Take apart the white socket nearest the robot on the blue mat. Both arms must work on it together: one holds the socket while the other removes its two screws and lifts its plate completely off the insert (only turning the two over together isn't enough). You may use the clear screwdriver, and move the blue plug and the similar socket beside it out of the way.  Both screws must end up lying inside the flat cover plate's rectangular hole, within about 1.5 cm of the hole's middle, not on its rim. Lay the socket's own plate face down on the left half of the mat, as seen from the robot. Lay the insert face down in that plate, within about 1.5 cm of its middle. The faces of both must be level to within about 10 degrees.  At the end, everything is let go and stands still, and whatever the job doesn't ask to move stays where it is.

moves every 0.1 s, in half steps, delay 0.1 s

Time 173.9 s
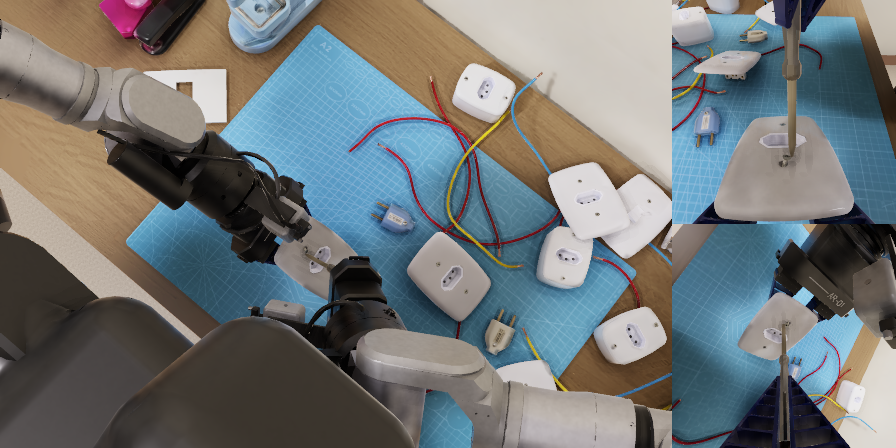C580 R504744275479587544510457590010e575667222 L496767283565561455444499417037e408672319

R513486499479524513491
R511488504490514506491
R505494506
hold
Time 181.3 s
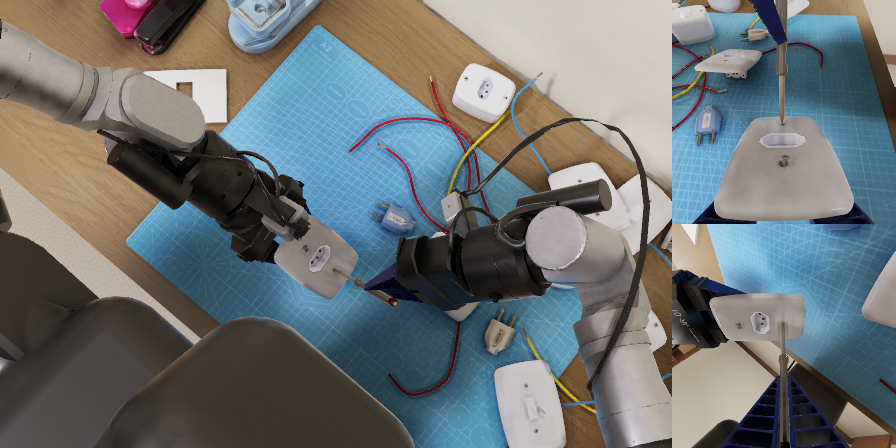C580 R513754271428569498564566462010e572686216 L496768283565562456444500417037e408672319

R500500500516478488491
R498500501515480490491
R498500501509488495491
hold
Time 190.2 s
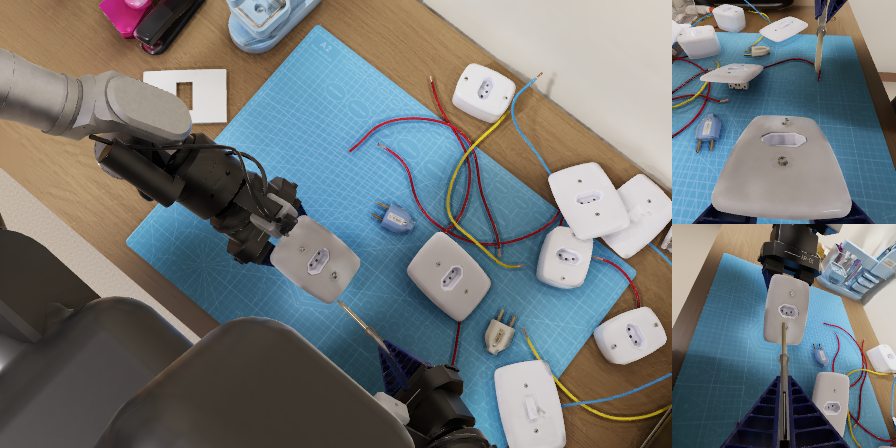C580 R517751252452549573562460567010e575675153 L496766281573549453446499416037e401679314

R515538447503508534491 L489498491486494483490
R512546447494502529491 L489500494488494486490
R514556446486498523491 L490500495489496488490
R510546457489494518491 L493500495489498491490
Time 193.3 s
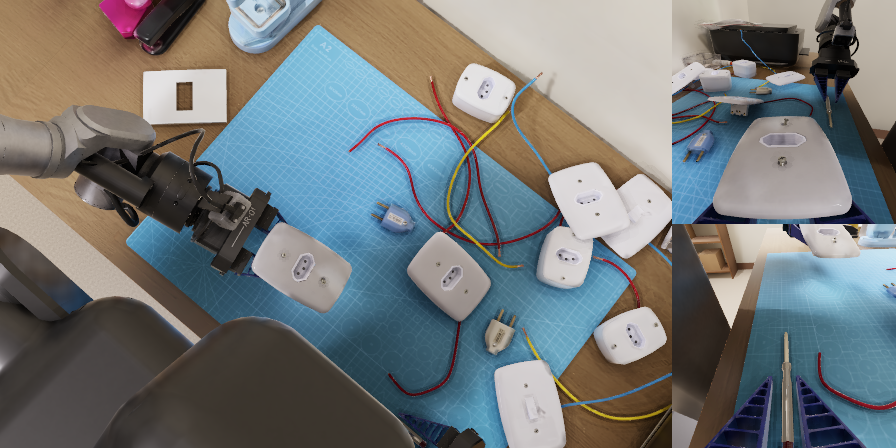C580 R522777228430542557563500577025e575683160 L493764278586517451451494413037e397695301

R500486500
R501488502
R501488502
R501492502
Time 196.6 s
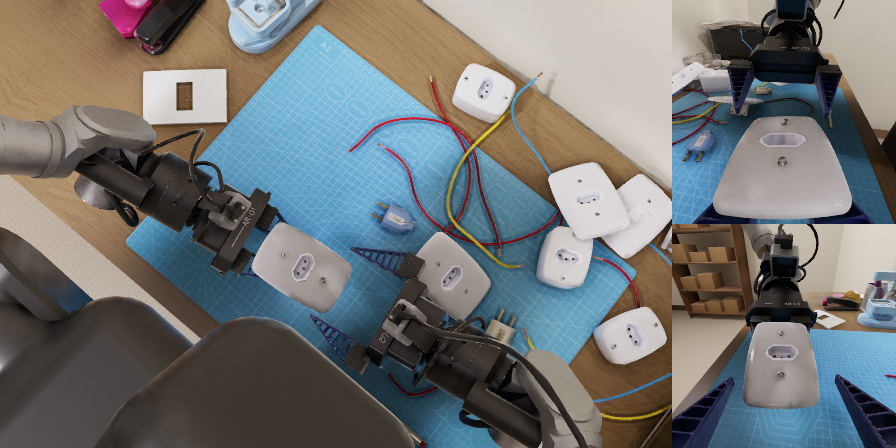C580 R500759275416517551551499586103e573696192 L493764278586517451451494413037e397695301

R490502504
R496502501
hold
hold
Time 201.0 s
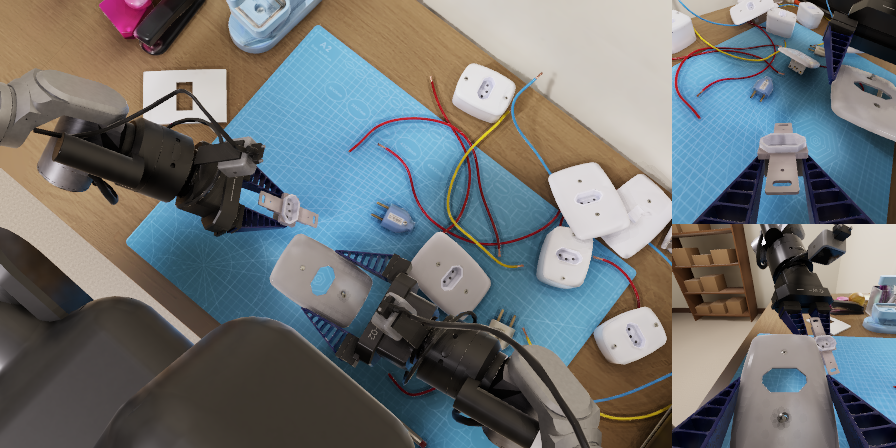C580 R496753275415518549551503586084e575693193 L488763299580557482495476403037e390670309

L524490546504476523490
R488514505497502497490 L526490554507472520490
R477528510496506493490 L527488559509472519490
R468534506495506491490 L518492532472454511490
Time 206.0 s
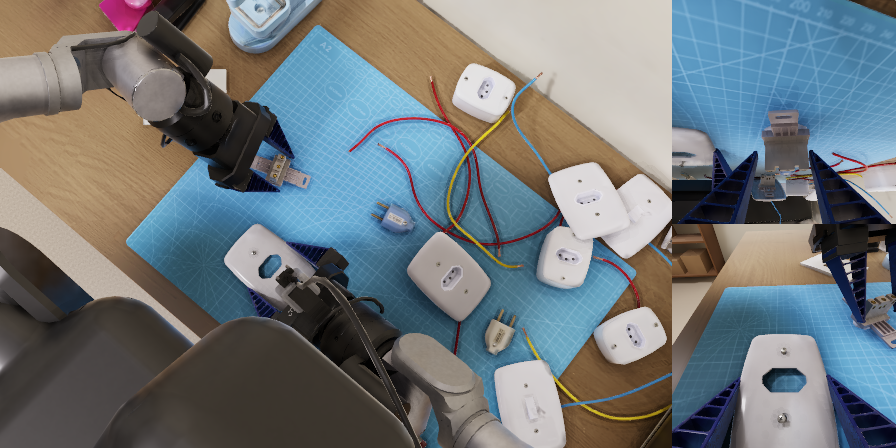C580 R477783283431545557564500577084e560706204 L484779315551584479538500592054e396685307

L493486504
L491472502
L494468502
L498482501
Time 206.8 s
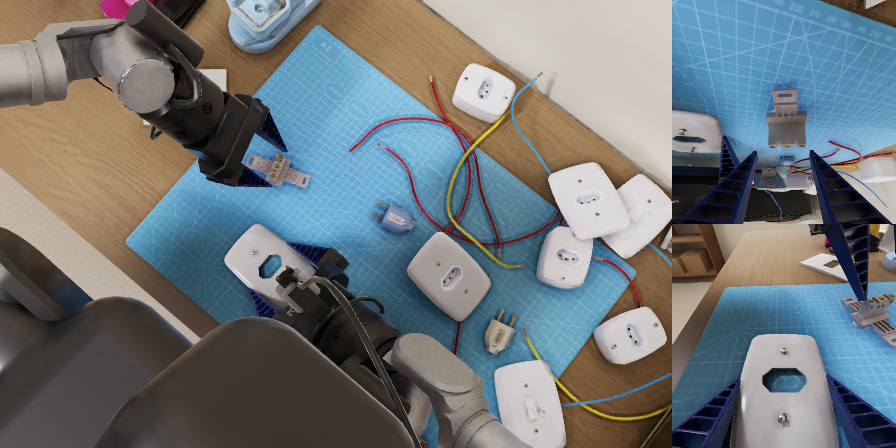C580 R477783283431545557564500577084e560706204 L482772316550584479538500592054e393680308

L498486501
L498486501
L498486501
L498490501
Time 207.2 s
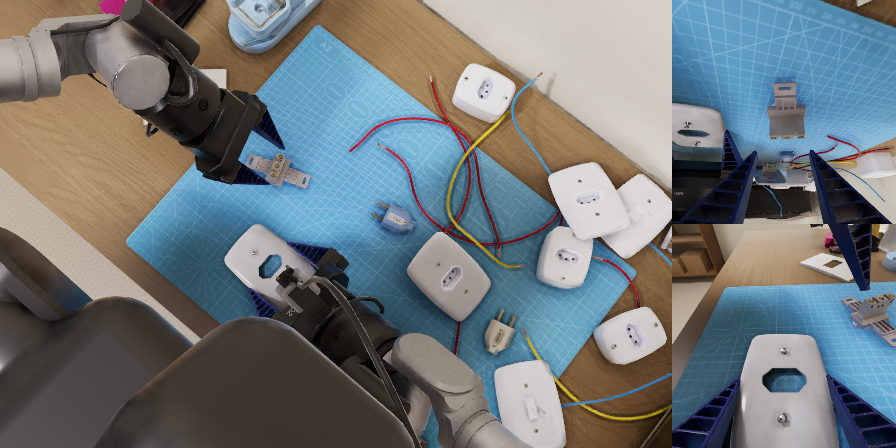C580 R477783283431545557564500577084e560706203 L481770316550584479538500592054e392678308

L501494502
hold
hold
hold
L493496471501510502489
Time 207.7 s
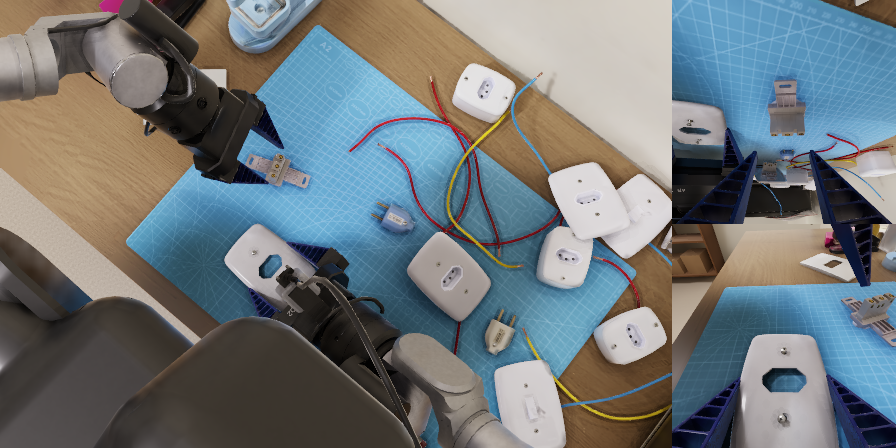C580 R477783283431545557564500577084e560706203 L481769316550584479538500592054e391677308

L484494442503520503489
L482496436500520503494
L479500436500518503488
L478502432503520503488
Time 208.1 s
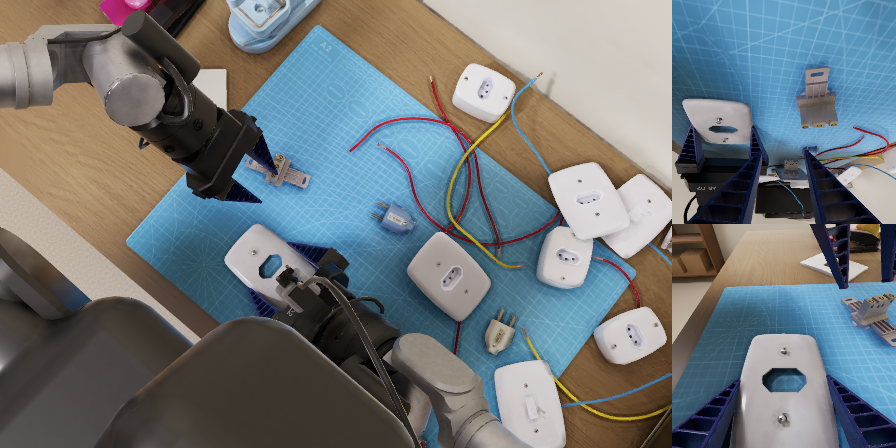C580 R477783283431545557564500577084e560706203 L478768305545585474550499586039e390675307

L484502439501518504494
L489510451500512503491
L490518461501506502491
L493520461500504500495
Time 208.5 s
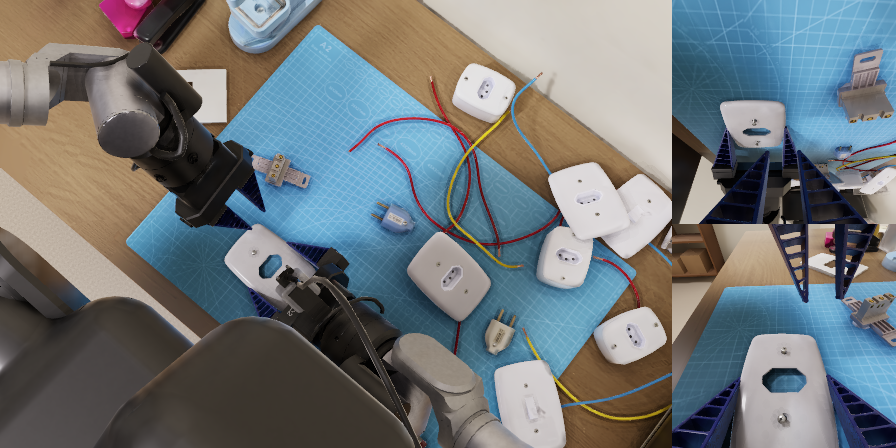C580 R477783283431545557564500577084e560706203 L474770295541587472558499581025e389675306

L496512471
L496512480497502500493
L498514483497500500493
L497516484
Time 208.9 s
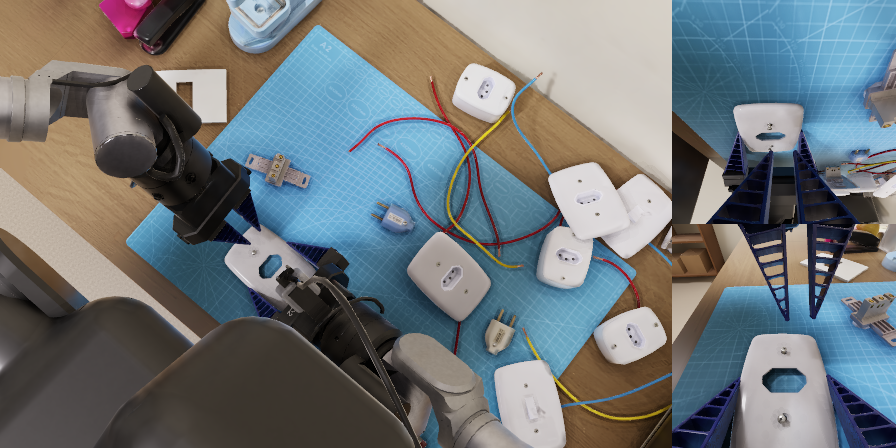C580 R477783283431545557564500577084e560706203 L474773291540587470560500580019e388677305

L497512487
L498512489
L499510490
L498510489
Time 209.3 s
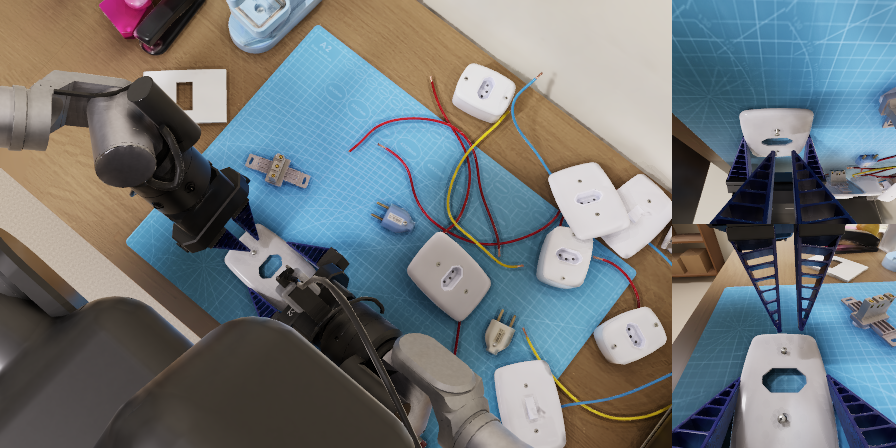C580 R477783283431545557564500577084e560706203 L473775289540587470560500580019e388678304

L498510489
L501508492
L502504496
hold
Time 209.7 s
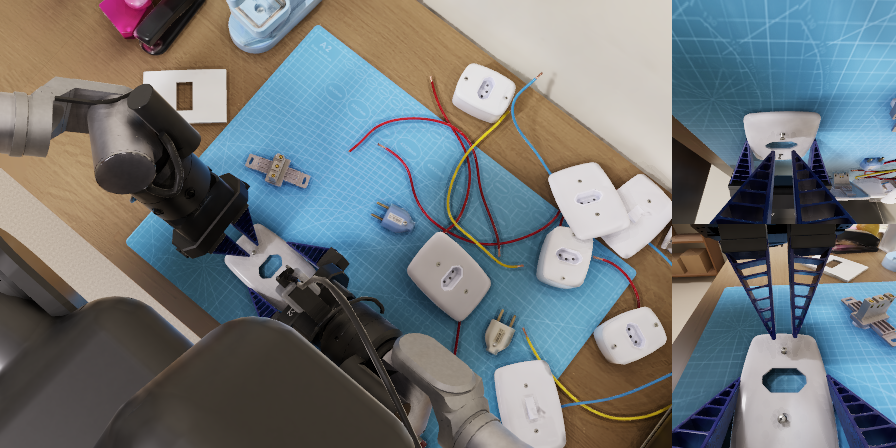C580 R477783283431545557564500577084e560706203 L473776287540586470559500580019e388680304

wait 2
L502514499
L502526496
L502524496
L502518499
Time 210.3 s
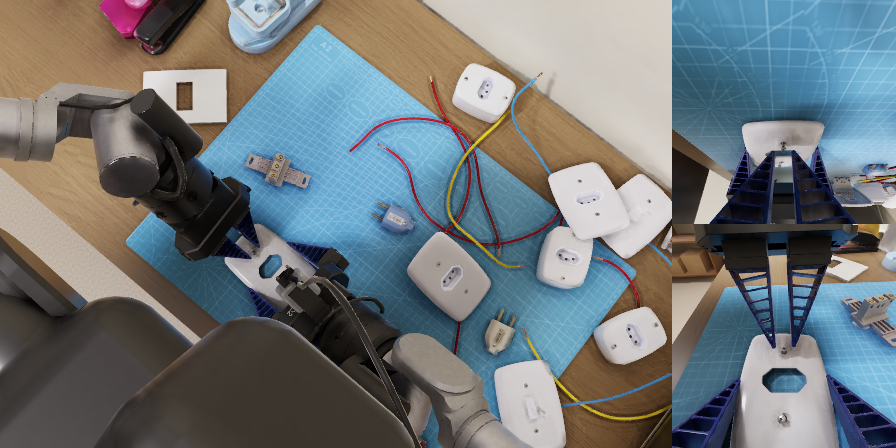C580 R477783283431545557564500577084e560706203 L473780287540586470559500581019e389682303

L500508500502500499482
L500504500503500500482
L500502506503500500493
L498500504
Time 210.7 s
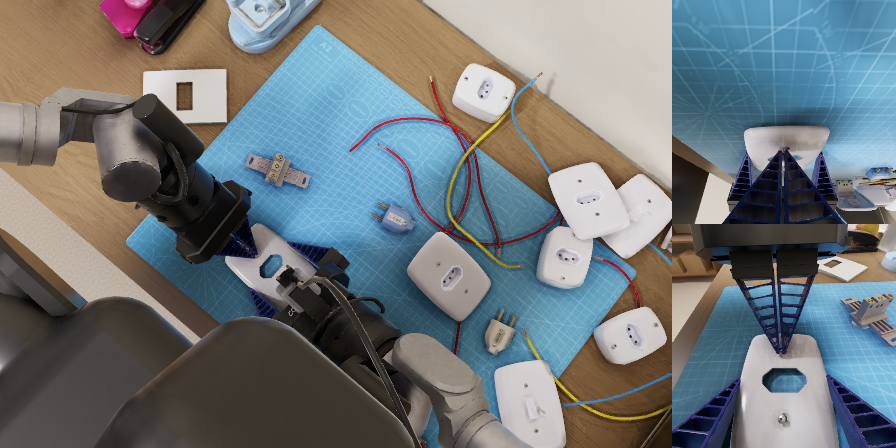C580 R478783283431545557564500577084e561706203 L473781286540586470559500580005e389683302

L498500504
L498500504
L498492504
L497482505
L498466507
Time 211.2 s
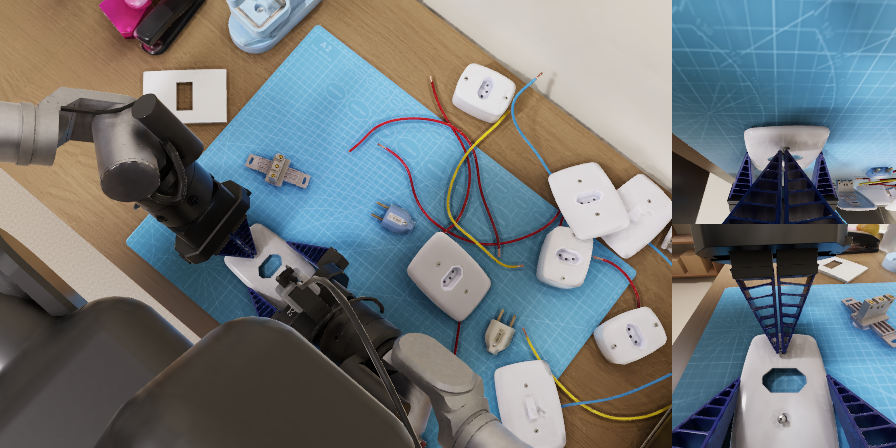C580 R477782283431544557564500577084e560706204 L472780286540587470559501580005e388682303

R504504499 L499454508
R509508498 L504468507
R500500500 L500492500
hold
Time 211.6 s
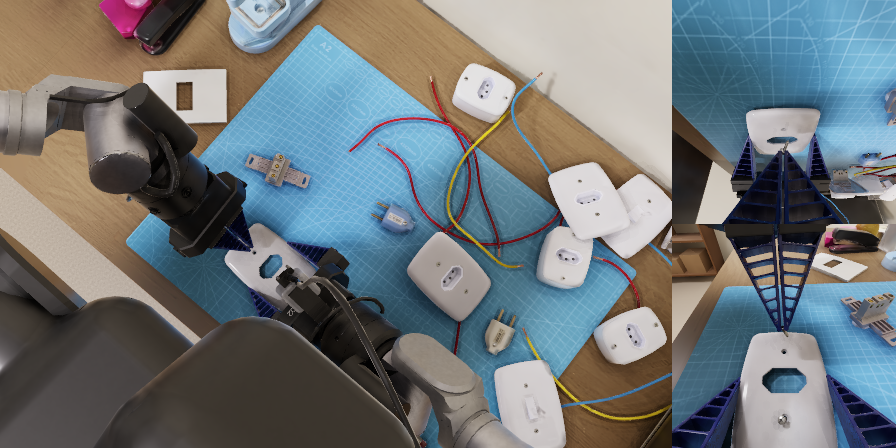C580 R478783283431545557564500577084e561706203 L472774288540587471559500580005e387677304

hold
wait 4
L480484517
L462470536503502503496
L456468549505502503496
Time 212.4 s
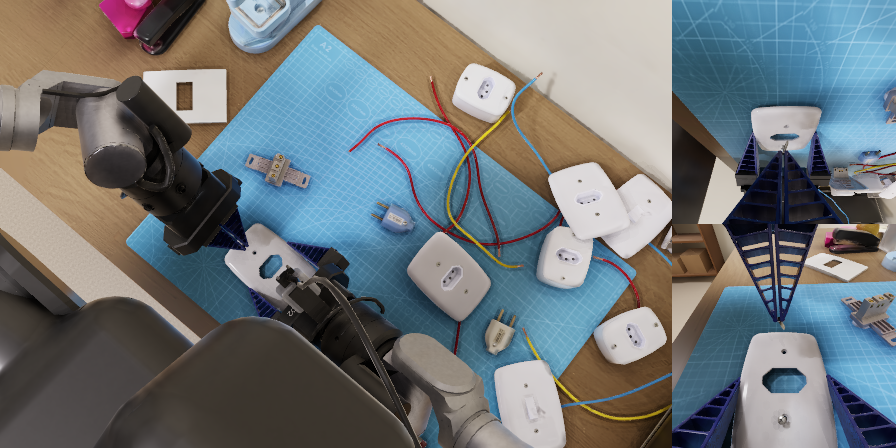C580 R478783283431545557564500577084e561706203 L468771291539587471560500580005e386673304

L471478531
L476490542513504512496
L475492559523510520496
L489490542518508511496
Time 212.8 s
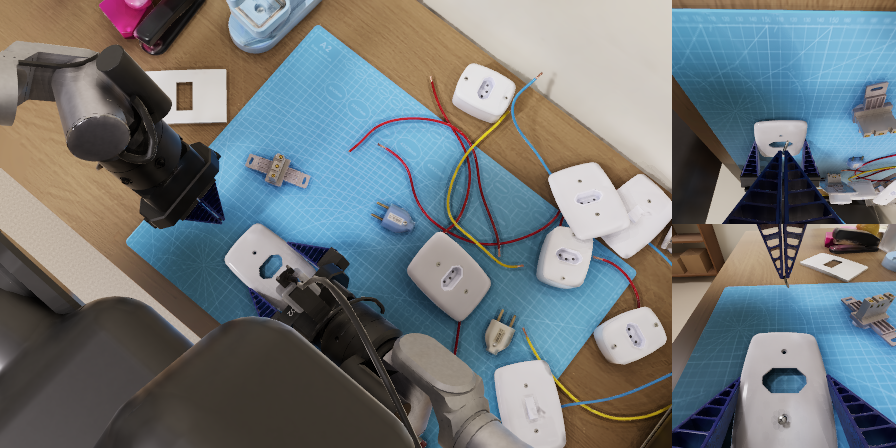C580 R478783283431545557564500577084e561706203 L462768300531592477563498578005e385666306

L493498538517508514496
L492502549524512521496
L499500554527514522496
L497500551527514522496
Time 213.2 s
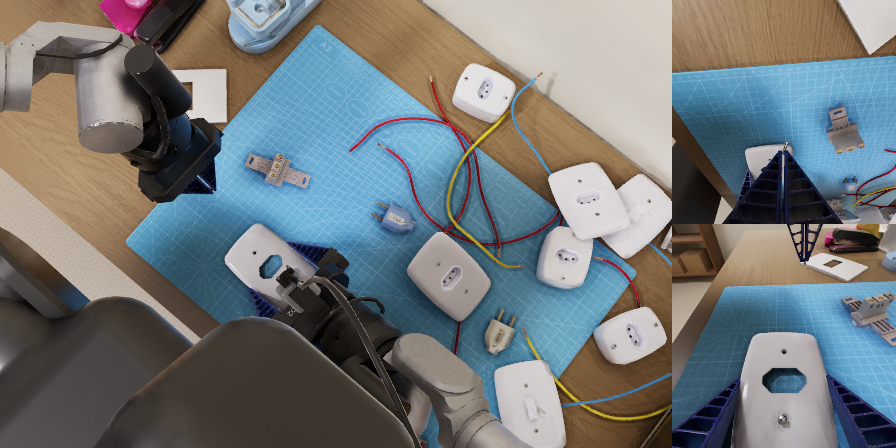C580 R478783283431545557564500577084e561706203 L459768310515598491569496573005e389667309

L497502551527514522496
L497502551525512523496
L497502551525512523496
L496502554525512523496
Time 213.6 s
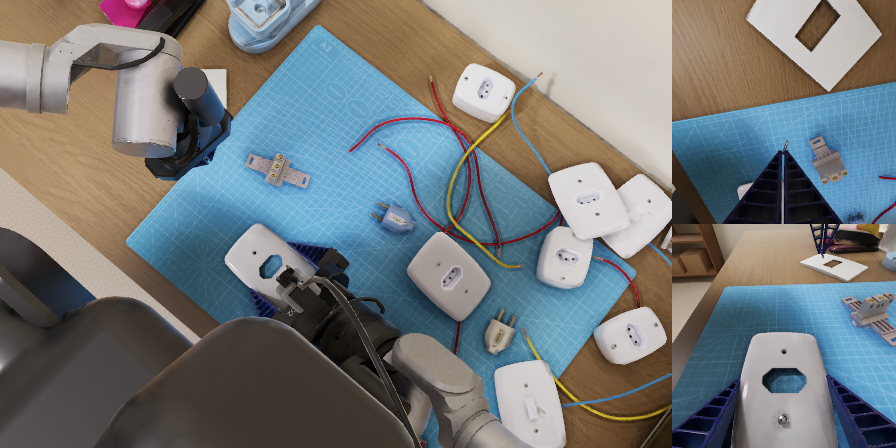C580 R478783283431545557564500577084e561706203 L457768321498599511576495565005e396674312

L495504552525512523496
L494504553527512524496
L491504553527512524496
L492504552525512523496
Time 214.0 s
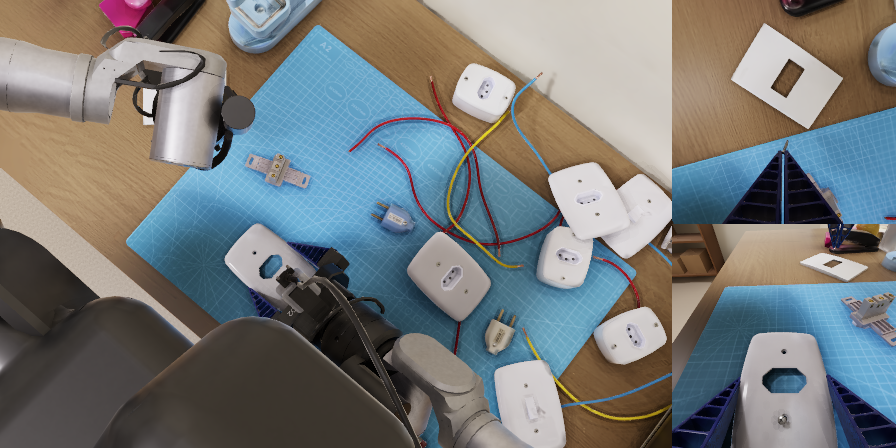C580 R478783283431545557564500577084e561706203 L455769333482593531582497558005e404680314

L495504531515508514496
L490508519505504506496
L483510523505504506496
L482512521504504505496
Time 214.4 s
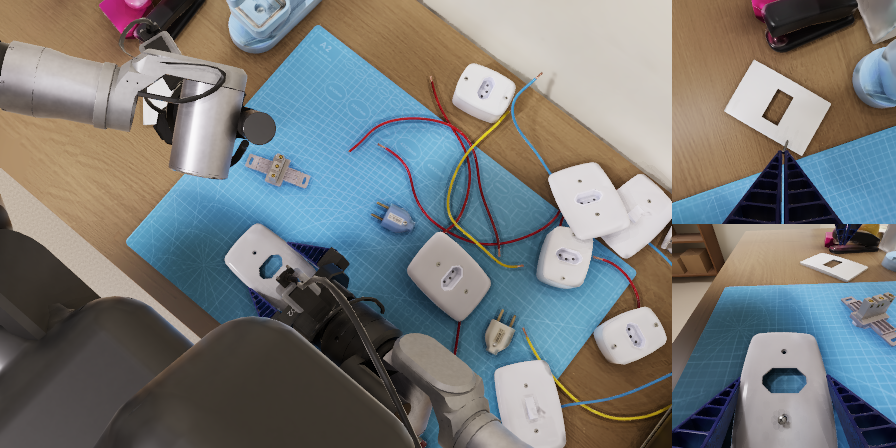C580 R478783283431545557564500577084e561706203 L452770339477589539584498554005e407683315

L483512514503502503496
L485508513503502503496
L488508511503502503496e501490504
L488506511e502490506
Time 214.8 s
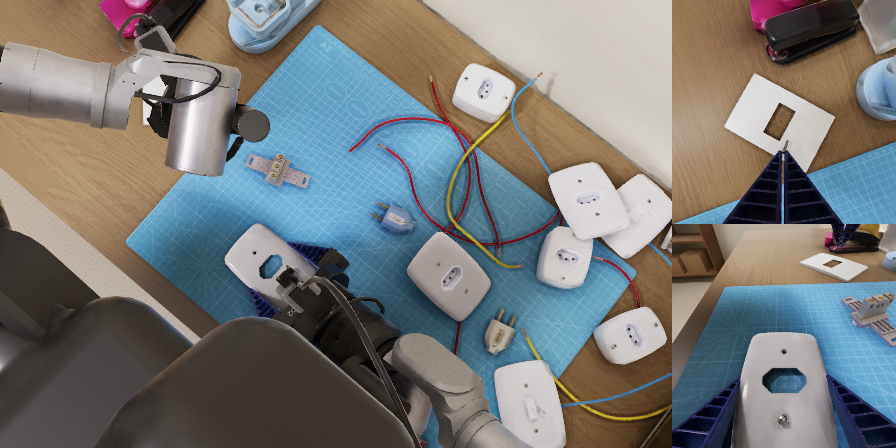C580 R478783283431545557564500577084e561706203 L449772342475588541585499553005e406683315

L492504512503502503496
L494504511
L495504510
L498502507
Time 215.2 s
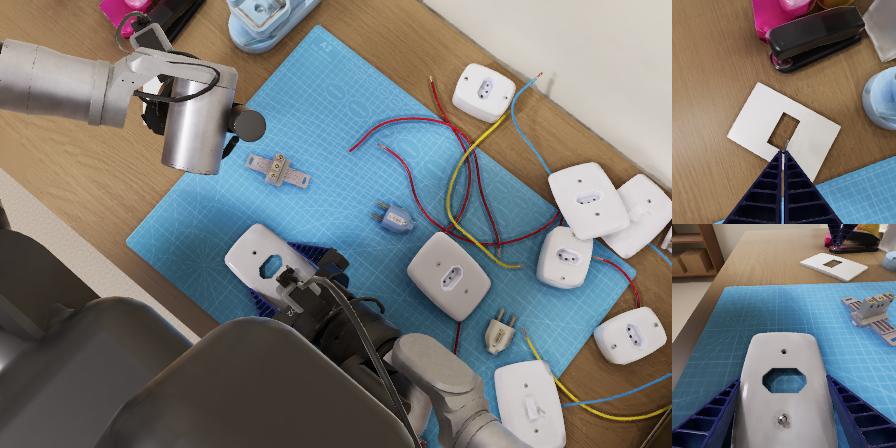C580 R478783283431545557564500577084e561706203 L448773343474587542585500553005e406682315

L498502504
hold
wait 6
L495514507501500502496
L491528514
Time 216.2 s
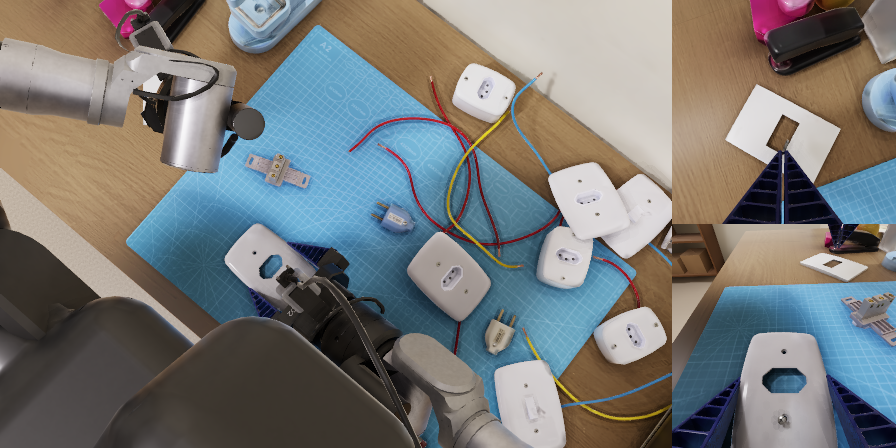C580 R478783283431545557564500577084e561706203 L448774345474587543585499552005e406682315

L486534512
L486532512500496500496
L490524506
L494516502
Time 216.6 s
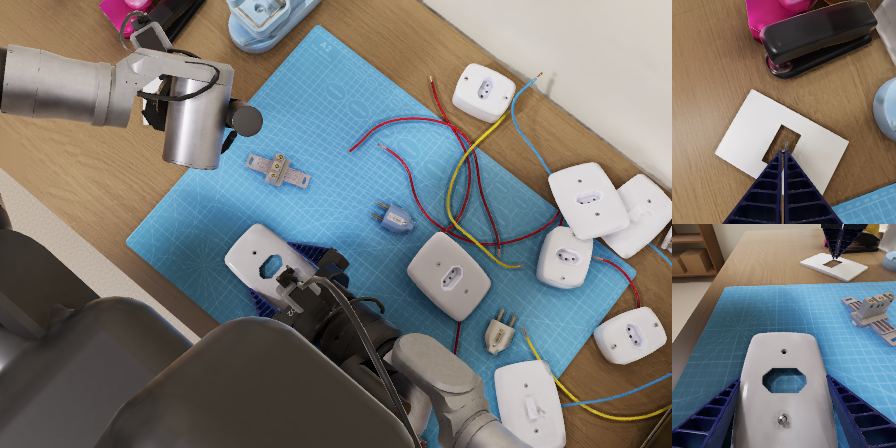C580 R478783283431545557564500577084e561706203 L446780347474587543585499553005e407684314

L499508498500500500514
L499504498500500500510
L499502498500500500506
hold
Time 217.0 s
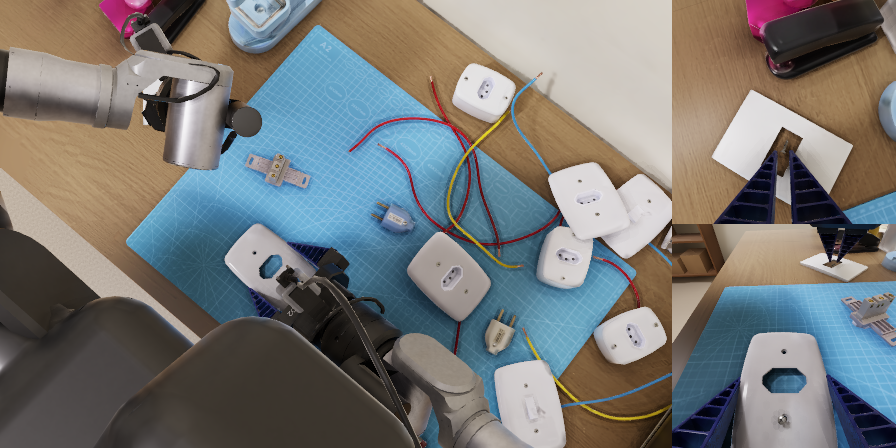C580 R478783283431545557564500577084e561706203 L446781347474586543585499553014e407685314

hold
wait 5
L500470500
L500440500
L504452507
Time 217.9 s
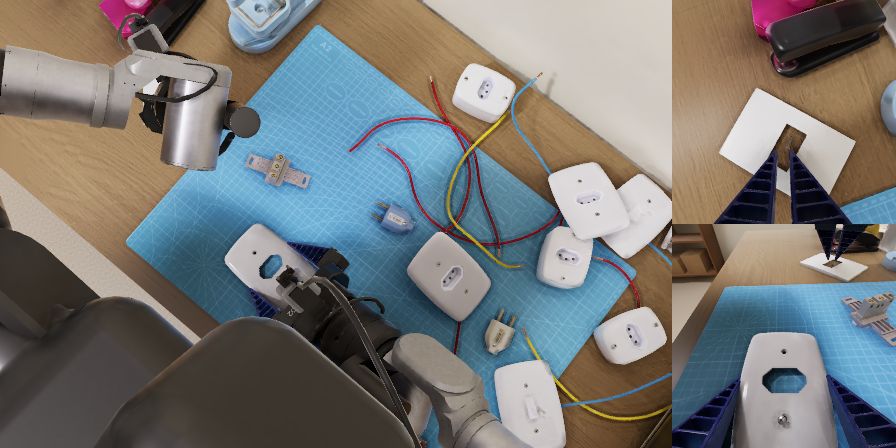C580 R478783283431545557564500577084e561706203 L445776346473587542585500553014e406683314

L505482506
L500496503
L500496503
L500496503
L500496503
L500496503
L501498504
hold
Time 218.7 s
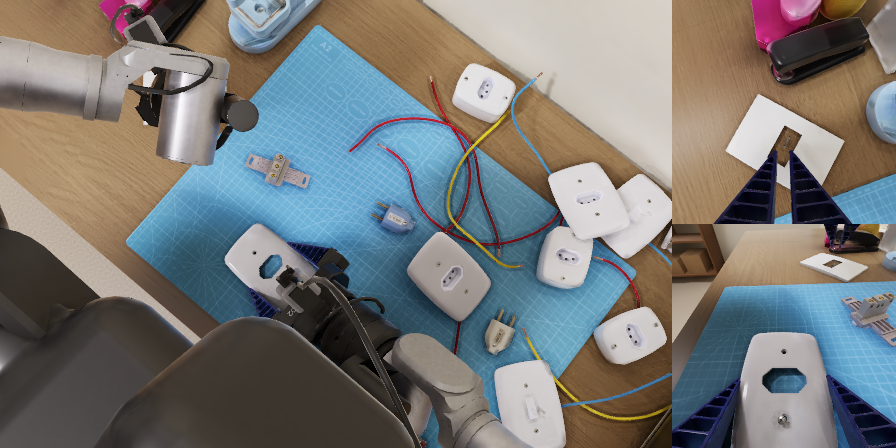C580 R478783283431545557564500577084e560706203 L445774347474587543585499553014e405681315

hold
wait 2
R500500500501500502490 L516492476
L530482450
R500500500503502503490 L541480438
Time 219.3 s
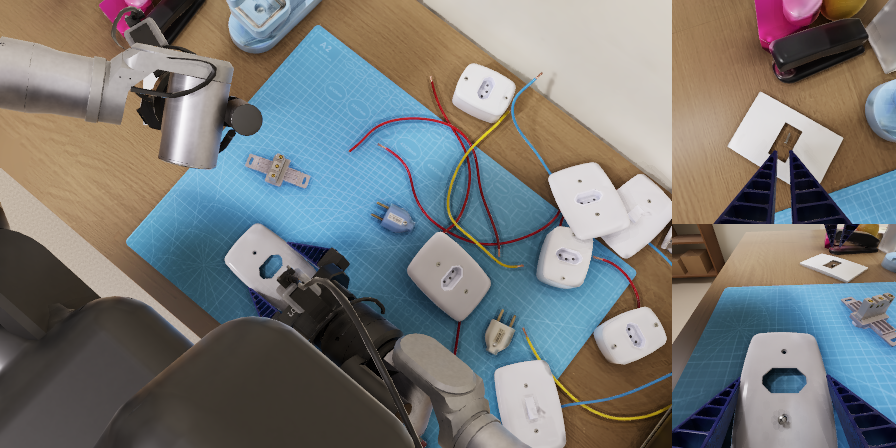C580 R478783283431544557564500577084e560707203 L448772342473586543584499554014e406682315

L525490462
L523494459491498492500
R499500498503500503490 L525492444484494488500
L528492444485494486500
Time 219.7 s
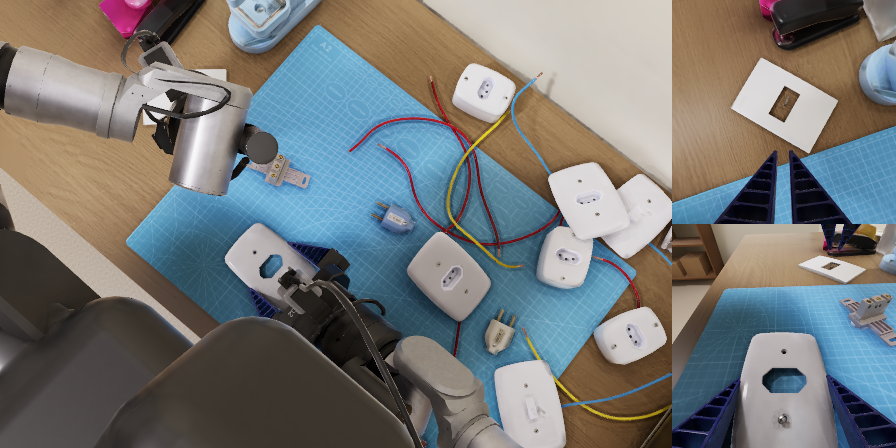C580 R478783283431542558564500577084e560708202 L454769332477590537583499555014e408683315

L525498444481492482500
L524500439475490477500
L521500445475488477500
L521502445476488476500
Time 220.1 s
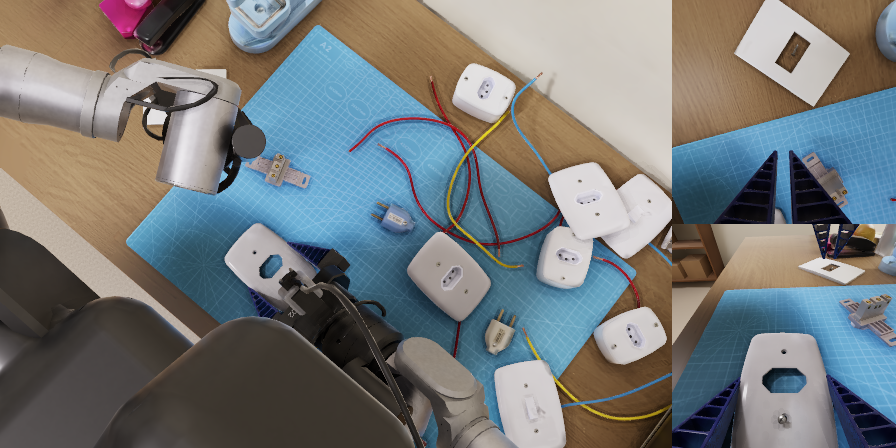C580 R478783283431542559565500576084e559708201 L460769320490597520579496562014e403681314

L519502443475490477500
L518502442475490477500
L521502445475488477500
L518502442475488477500
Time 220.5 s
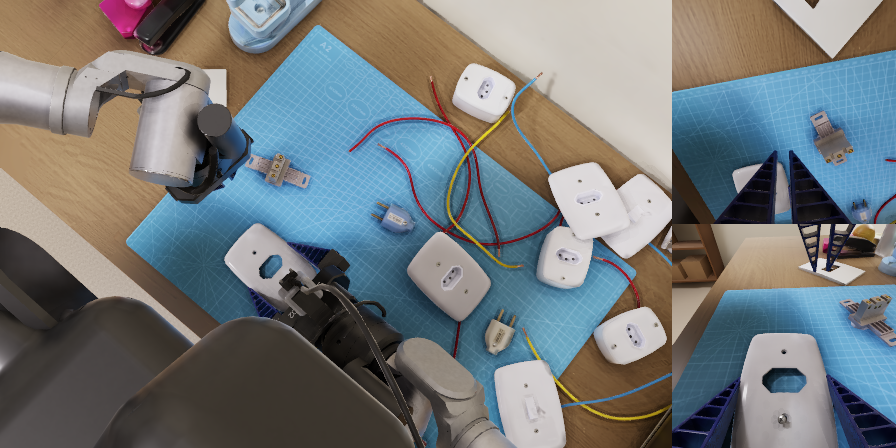C580 R478783283431542559565500576084e559708201 L465769308507600501572495569014e396678311

L519502446475488477500
L518502442473490478500
L518502445475488477500
L518502445475488477500
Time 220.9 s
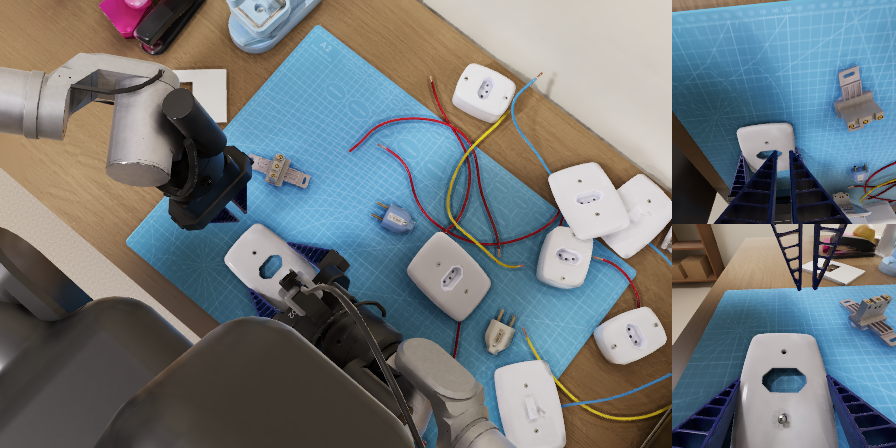C580 R477783283431542559565500576084e559708201 L471769295526595483566496575014e391677307

L522510443477490480500
L528516447480490483500
L523514451484492488500
L519518464492496497500
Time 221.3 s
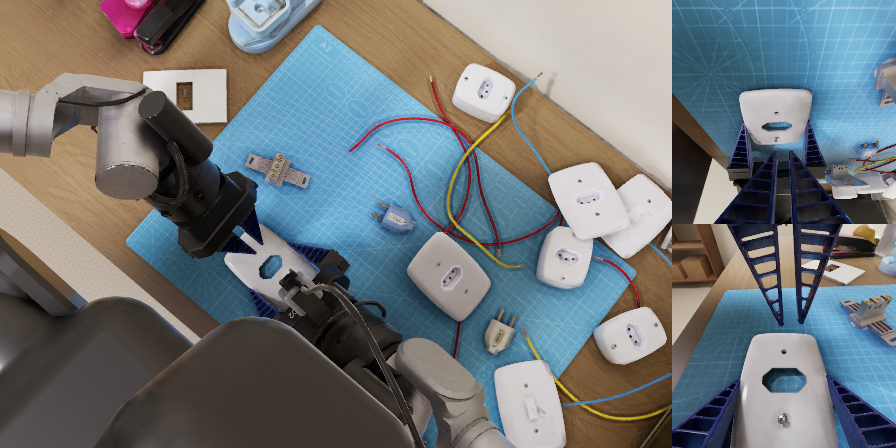C580 R477783283431542559565500576084e559708201 L476770285539588472560499580014e388681303

L520520472
L520518477499500498500e510538484
L515514481e505532485
L511512485
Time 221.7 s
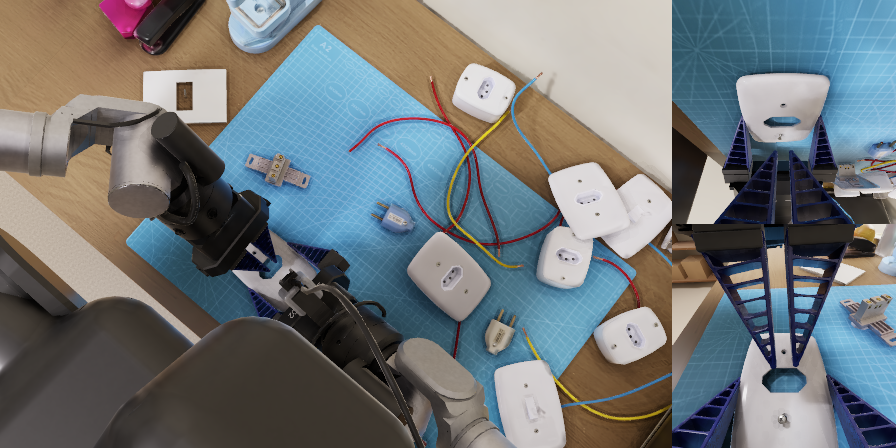C580 R477783283431542559565500576084e559708201 L481774281540587471560499580014e390687301

L508510488
L506510489
L506508489
L506506492
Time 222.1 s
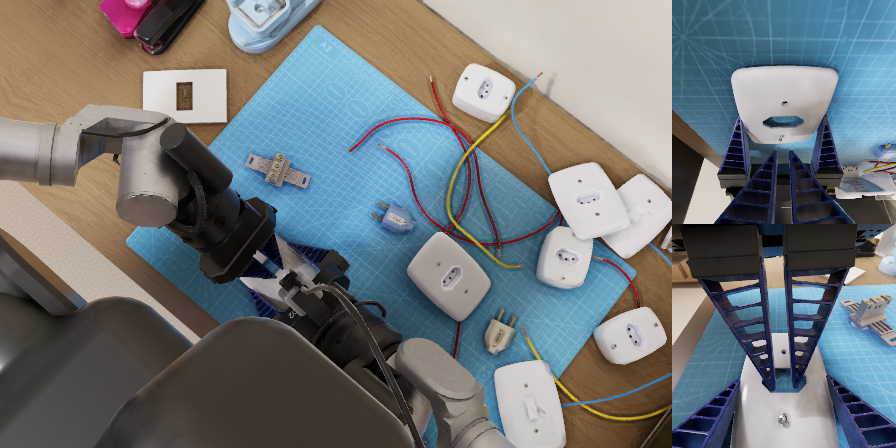C580 R477783283431542559565500576084e559708201 L483775279540587471559499580014e391690300

L505508490497500500500
L505508490
L503504492
L502502496
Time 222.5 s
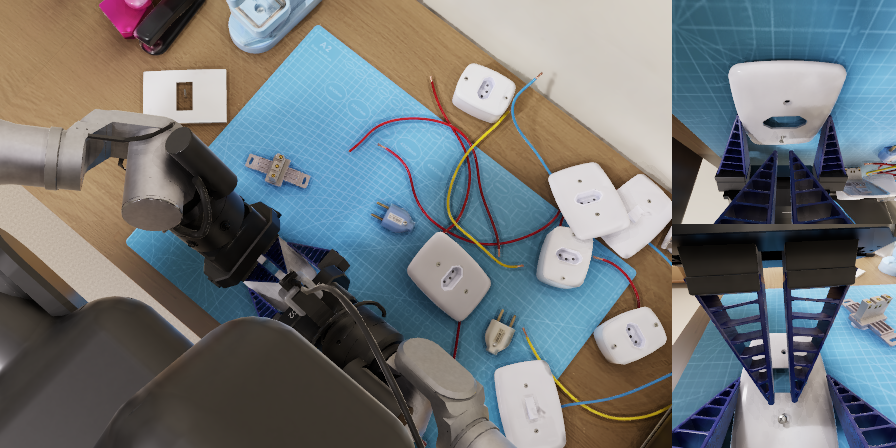C580 R478783283431542559565500576084e559708201 L484776278540587471559500581014e392692299

hold
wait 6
L505512493
L509522489
L505520490
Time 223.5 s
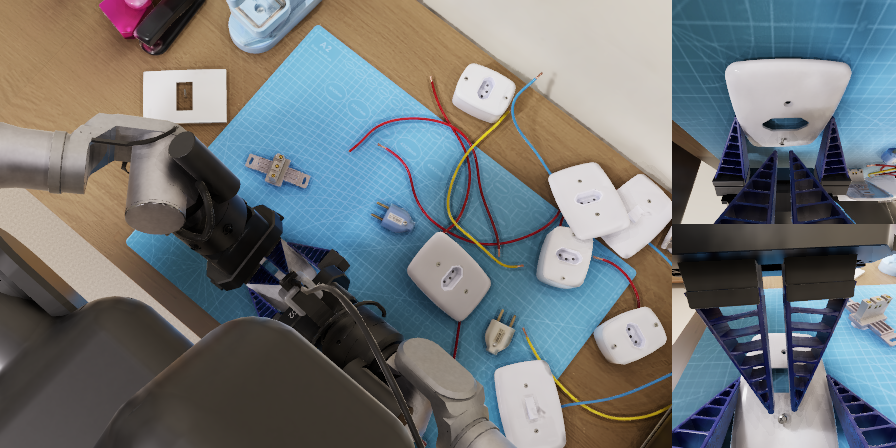C580 R477783283431542559565500576084e559708201 L485779276540587470559500580014e393694299

L503516497
L503508500500500500486
L503502500502500499486
hold
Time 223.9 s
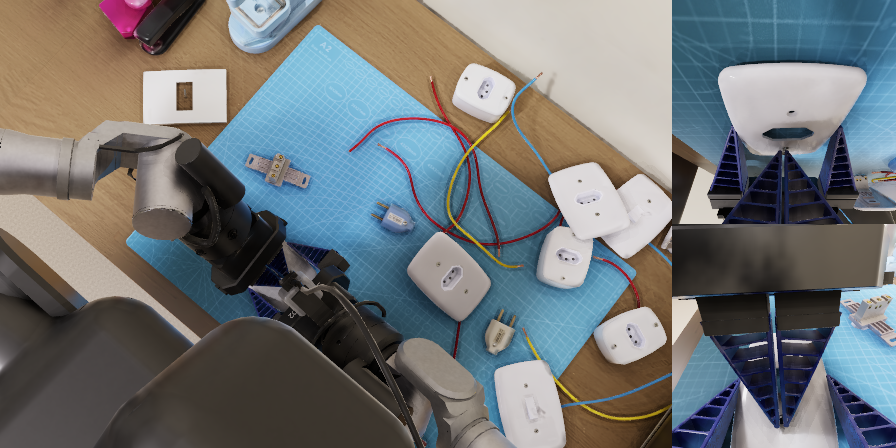C580 R478783283431542559564500576084e559708201 L485781276540587470560500580005e394696298

L498502501
hold
L498500501
L499492498
L497482497
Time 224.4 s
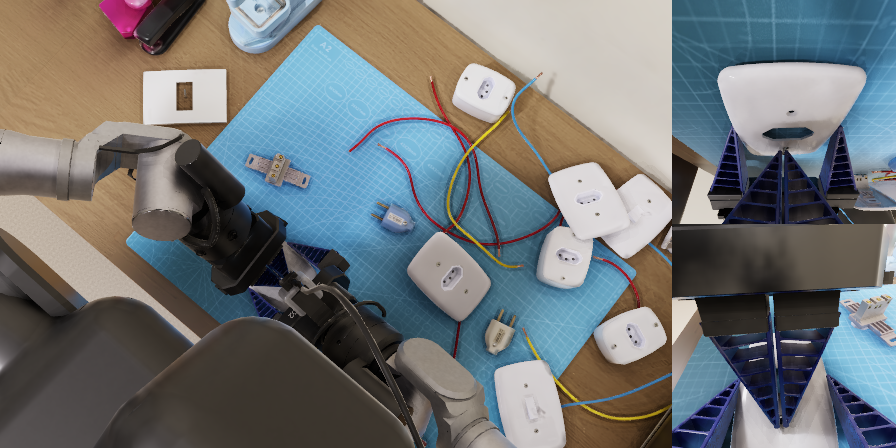C580 R477783283430542559564500577084e559708201 L485781276540587471559499580005e393695298

L496466498
R504504502 L498454501
L497472503
L498490501
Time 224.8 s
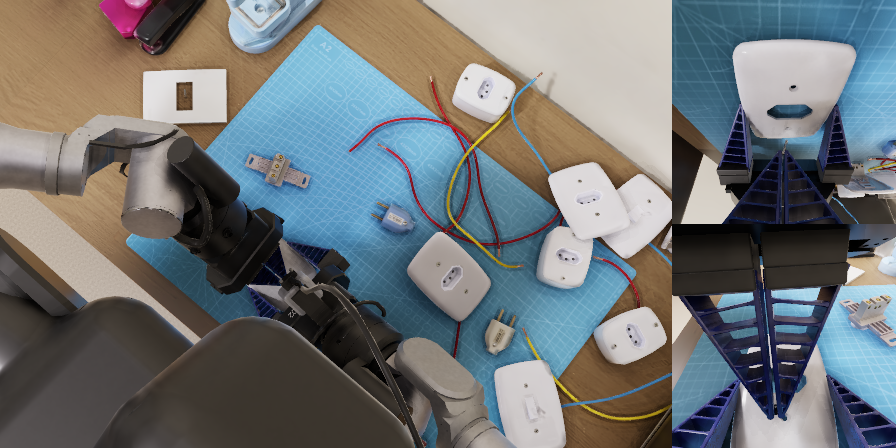C580 R477783283431542559565500576084e559708201 L485774276541587471559499580005e392692299

hold
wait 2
L479484518
L458470534
L455468542503500503496
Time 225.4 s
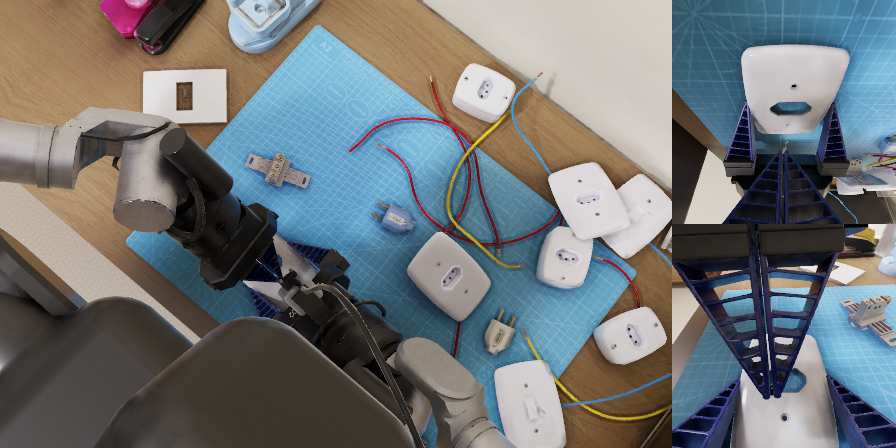C580 R477783283431542559565500576084e559708201 L480771279540587470559500580005e390687301

L460478548511504509496
L463484558516508512496
L474488549515506511496
L480494550519508515496
